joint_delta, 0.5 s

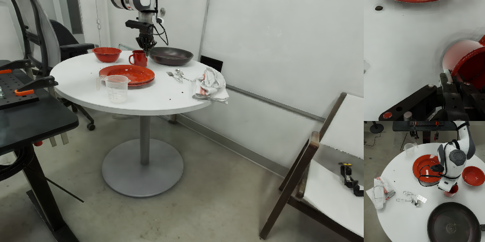R joints 3 67 8 -59 -9 126 -4, 766 103 74, 0 0 -100, -25 97 0, 5. Camera 19 -754 353, 69 50 -53, 64 -76 11

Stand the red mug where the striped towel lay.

R501351504344507503516495
